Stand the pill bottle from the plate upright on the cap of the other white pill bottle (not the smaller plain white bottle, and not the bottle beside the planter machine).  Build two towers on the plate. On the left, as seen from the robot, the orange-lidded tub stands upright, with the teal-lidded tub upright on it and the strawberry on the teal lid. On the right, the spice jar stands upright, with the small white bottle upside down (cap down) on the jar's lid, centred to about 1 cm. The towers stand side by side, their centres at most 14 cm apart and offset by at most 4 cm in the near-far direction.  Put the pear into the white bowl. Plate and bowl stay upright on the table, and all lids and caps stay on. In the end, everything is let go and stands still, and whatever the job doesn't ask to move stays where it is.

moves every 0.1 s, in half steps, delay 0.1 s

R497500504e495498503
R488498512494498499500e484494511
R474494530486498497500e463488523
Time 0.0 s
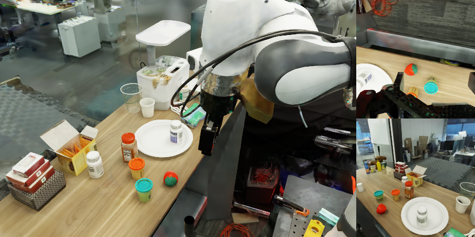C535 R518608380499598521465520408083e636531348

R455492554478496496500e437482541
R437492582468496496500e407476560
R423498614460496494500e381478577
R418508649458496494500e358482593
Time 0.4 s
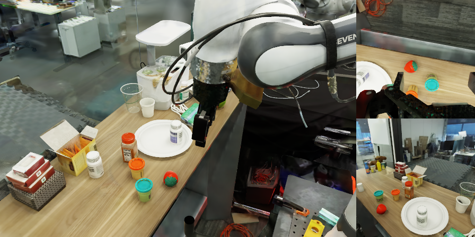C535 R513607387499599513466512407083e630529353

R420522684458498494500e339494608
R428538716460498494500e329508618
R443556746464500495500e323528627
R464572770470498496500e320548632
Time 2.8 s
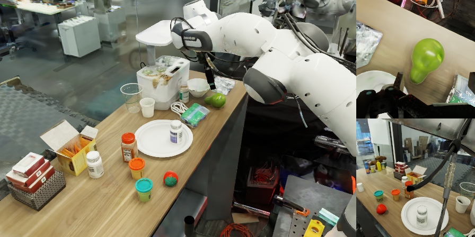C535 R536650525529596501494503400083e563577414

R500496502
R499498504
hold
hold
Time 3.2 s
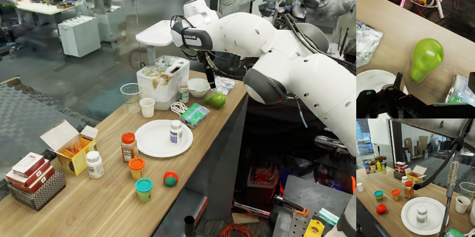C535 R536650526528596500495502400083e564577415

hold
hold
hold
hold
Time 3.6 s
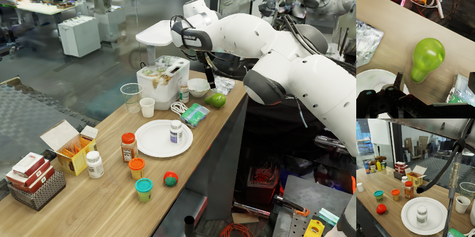C535 R536650526529596500495501400083e564578416

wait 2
R519520498
R535544497
R541584498
R539616497
R527612495
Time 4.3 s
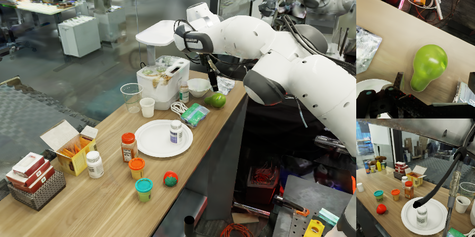C535 R540656526529596499494500400083e563579416

R518598491
R506570491
R500546492
R495524493
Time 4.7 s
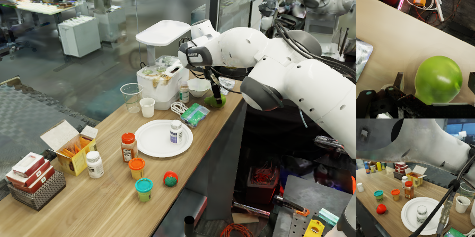C535 R544670526530595498494500400083e562582416

R495512493
R493506495
R493506495
R493506493503498505460
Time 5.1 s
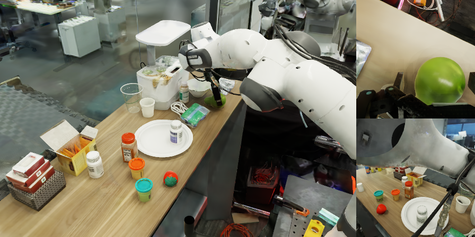C535 R545671526530595498494500400083e561583416

R493506493503498505460
R494504491501500504460
R496502489499500504460
R498500489497500504460
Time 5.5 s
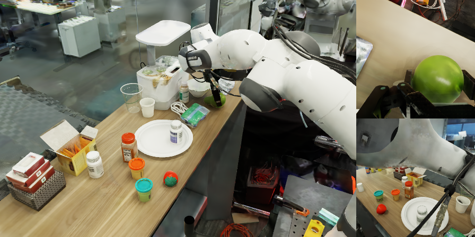C535 R544672527529596500495502400062e561582415

R502500492498500502460
R501464496500502502460
R502426498500502500460
R498374508507510497490
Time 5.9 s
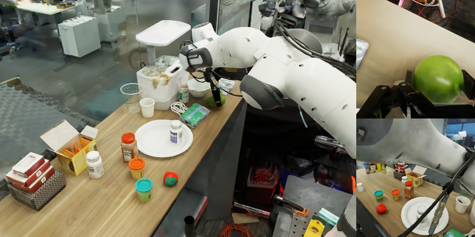C535 R543671526527596500494501400061e561580414

R500332510511518496490
R493336527526542493490
R484356540540564493490
R478408553549582497490
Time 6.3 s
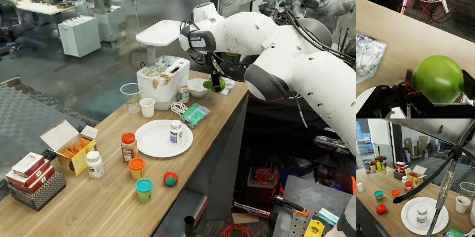C535 R542651528524597505484509402061e563573412

R474454560555590502490
R466490569559592513490
R465510577561594522490
R465526577559594534490
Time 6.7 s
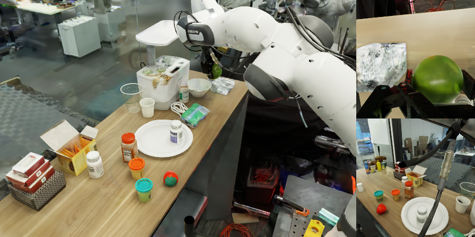C535 R537641535522596518443528423061e562572409

R467530577555592541490
R467534575545590551490
R466536573538588558490
R469536563526576554490
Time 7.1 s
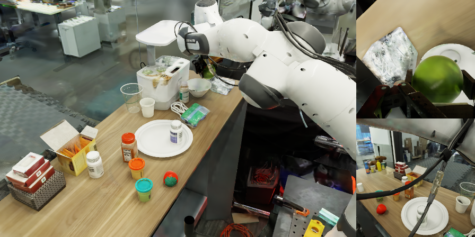C535 R532647544510594534409523464061e558575408

R473538554519562548490
R478528541510540531490
R482518529507522516490
R484508521503510505490
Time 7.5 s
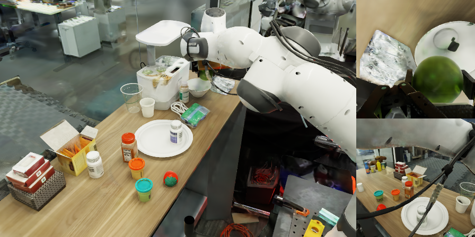C535 R530652549500591540400502495061e557578409

R482502517
R482502517
R482502517
R482502517
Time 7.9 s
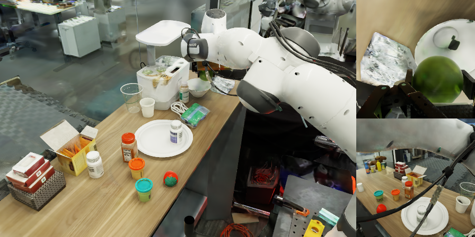C535 R530653550499591541400500498061e557579409

R483500515
R486498510
R489496504
R494494499
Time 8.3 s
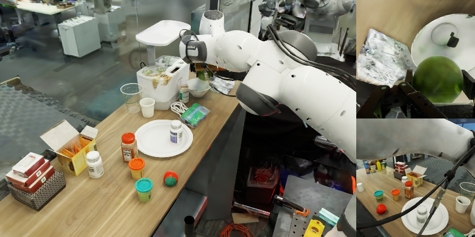C535 R529654552500591542400500498061e557581410

R499494496
R503494496
R505496497
R505498497
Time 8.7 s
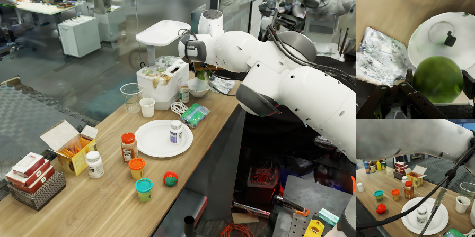C535 R528653552499591542400501498061e557582411

R503498496
R501500496
R501500496
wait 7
R484510497
R466522498
R465544499
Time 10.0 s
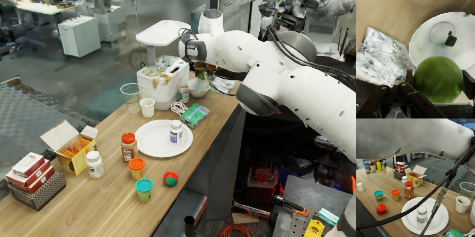C535 R528653552500591541400501498061e557582411

R469564504
R480568508
R487562514
R490546520506500501490
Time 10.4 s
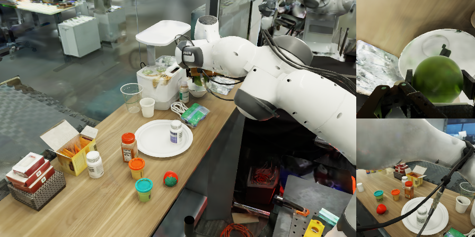C535 R524660549500592539400501498061e556585411

R490532522507500503490
R490518522507500503490
R490510522507498503490
R492506523506498503514
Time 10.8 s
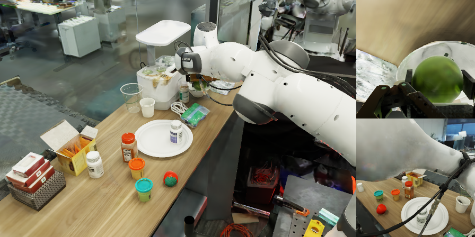C535 R524665549501592540400502498061e555588411

R492504521506498503514
R492504521506498503514
R492504521506498503508
R494474509
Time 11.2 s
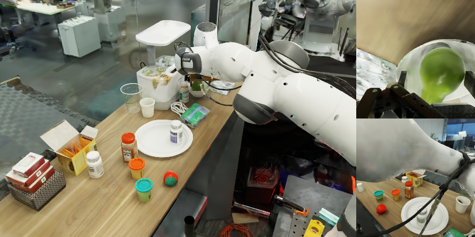C535 R524665550500591540400501498075e555588411

R497442495502496500500
R491404460496488499500
R488372422492482498500
R480376372486476497500
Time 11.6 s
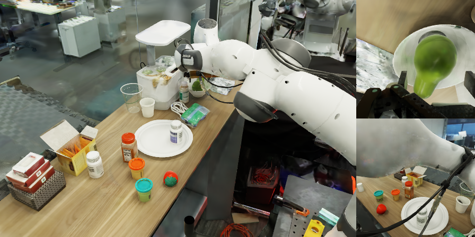C535 R523659552498590543400500496075e556585410

R470394327482472499500
R467434292478470496500
R476470277477470494500
R483496273477470494500
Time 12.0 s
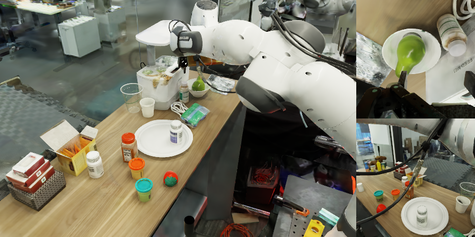C535 R515642535493591540401500483075e555570397

R488508276477472494500
R491514282479472494500
R492514289483472495500
R491516293485472495500
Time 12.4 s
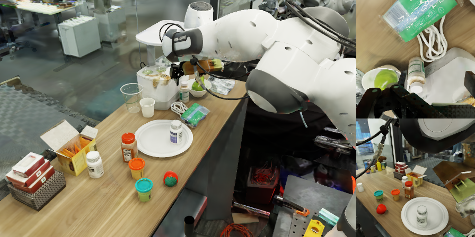C535 R507641507491594532404501471075e555559378

R490518297485472495500
R489522300485472495500
R488524306485472495500
R494528338487474495500
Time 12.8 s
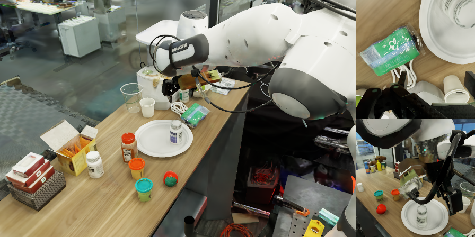C535 R500644480490596525409501459075e560551363

R501530368489476496500
R515522419491484496500
R525512456494490499500
R528502481496494499500
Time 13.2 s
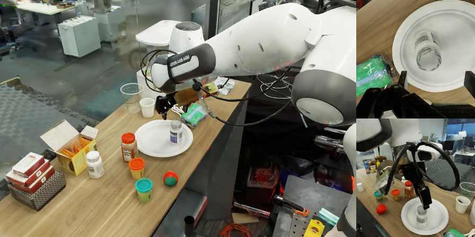C535 R496648462490597520413502450075e564548355

R527498487496494501500
R523496486496494501500
R521496486496496501500
R517494487
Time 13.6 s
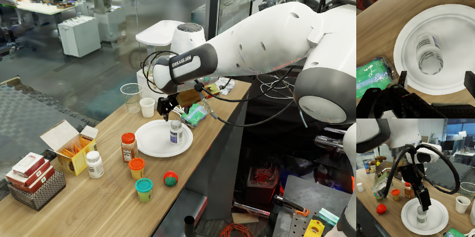C535 R498649462490598519414502449075e565547355

R510496488
R504496491
R501498496
hold
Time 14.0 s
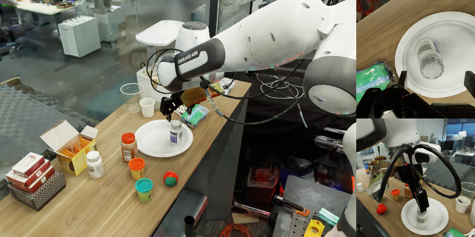C535 R499648460489598517415500448075e568544356

R499500504
R499502506
R499502506
R501502506
R501502506
R501502506
R501502506
R501502506
R496524509
R491544515
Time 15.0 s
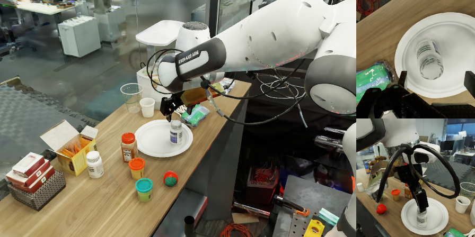C535 R500648460489598518415500448075e568544356

R489574516
R484596517
R484590517
R484576517
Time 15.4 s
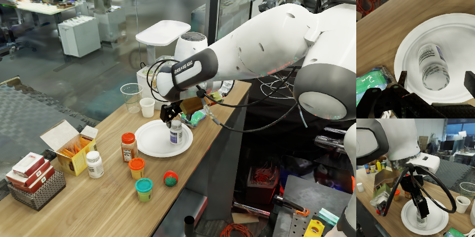C535 R500657461490598518414501448075e564548357

R483552515
R480536510
R480520508
R481510504
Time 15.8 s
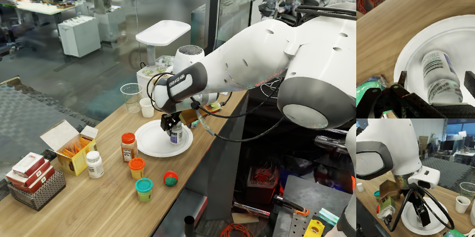C535 R500665463492598519414503448075e559552359

R483506503
R483504503497498506500
R485506501497498506460
R485506501497498506460
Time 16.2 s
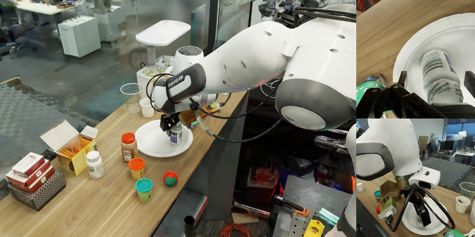C535 R499666463492598519415503448073e558553359

R489504502497500504460
R492502500498500502460
R496500499498500502460
R498502498498500500460
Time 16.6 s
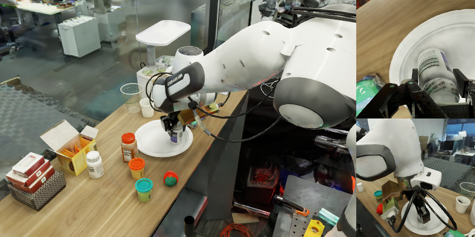C535 R498666464490598518415501448047e558553360

R500500498498500500460
R501500496498500500460
R501464496498498500490
R499428496498496500490
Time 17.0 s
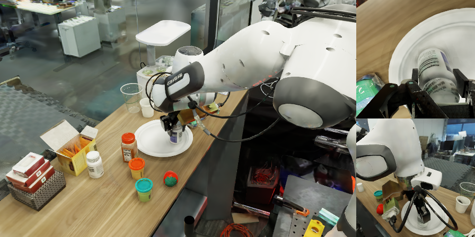C535 R497666464490598518415501448047e558553360

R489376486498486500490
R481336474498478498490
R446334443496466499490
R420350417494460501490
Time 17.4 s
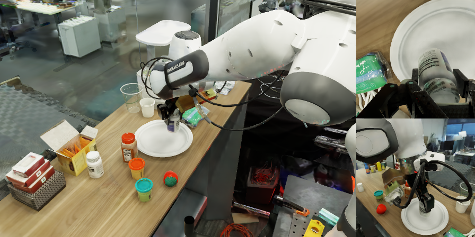C535 R493651465489597520419503442046e561550359

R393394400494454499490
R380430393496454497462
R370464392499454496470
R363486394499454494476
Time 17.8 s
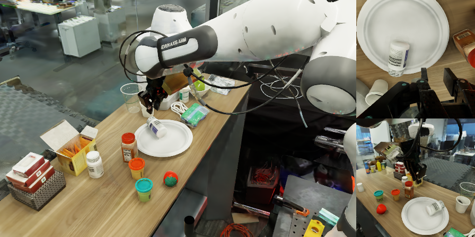C535 R476634451482597514434498425020e567545357

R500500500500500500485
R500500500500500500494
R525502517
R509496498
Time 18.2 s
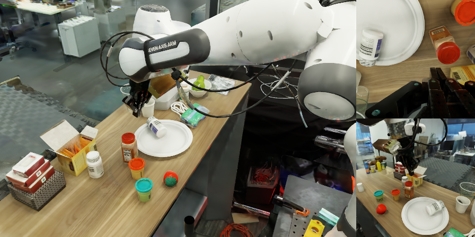C535 R466633445480597512442498419000e565547357

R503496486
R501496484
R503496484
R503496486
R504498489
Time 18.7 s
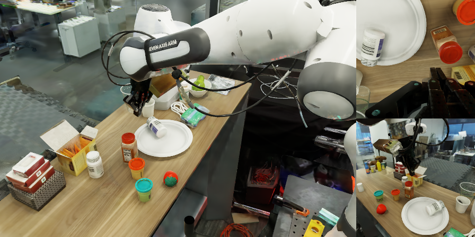C535 R466633445480597512442498419000e565547357

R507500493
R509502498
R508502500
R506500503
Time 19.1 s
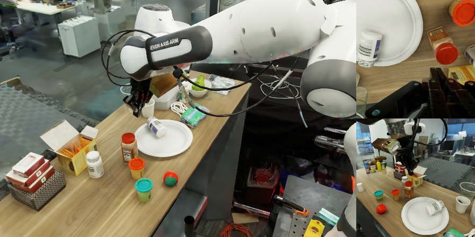C535 R467633444479597511442497419000e566546357

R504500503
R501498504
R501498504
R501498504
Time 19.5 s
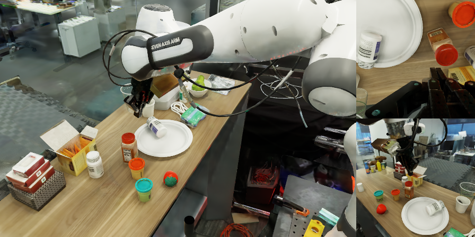C535 R467633443479597511442496419000e566546357

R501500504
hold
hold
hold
